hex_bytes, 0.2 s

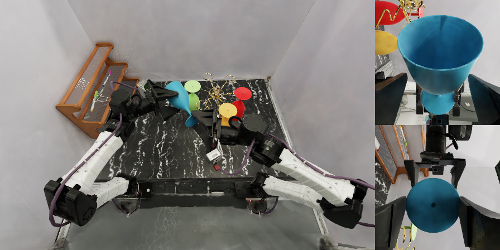R 11 472 295, -99 1 16, -1 -100 0, 75. L -60 474 389, 88 2 48, 0 -100 4, 88. Camera 851, -2 86 51, 100 3 0

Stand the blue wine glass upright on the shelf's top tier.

8008008008008008005A08027FF86E7F97F97EF000
